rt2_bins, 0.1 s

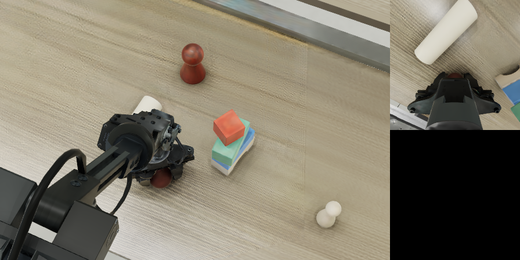R 236 -3 16, 1 -1 -100, 62 -79 1, 31. Camera 7 -152 827, 35 15 -93, 39 -92 0

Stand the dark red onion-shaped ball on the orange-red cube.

0 129 128 128 127 127 129 255
